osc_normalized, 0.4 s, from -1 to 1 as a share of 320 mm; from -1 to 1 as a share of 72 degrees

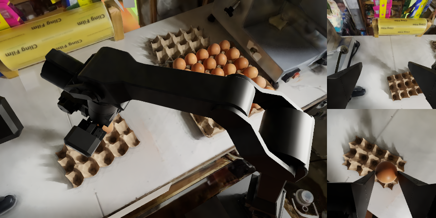R 341 30 129, 24 18 -95, 59 -81 -1, 41. L 351 219 290, 76 -3 -65, -3 -100 1, 86. Camera 70 5 611, 43 -23 -87, -47 -88 1

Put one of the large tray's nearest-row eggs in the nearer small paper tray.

[-0.018, 0.080, -0.020, 0.008, -0.001, 0.086, 0.16, 0.000, 0.000, 0.000, 0.000, 0.000, 0.000, -1.00]
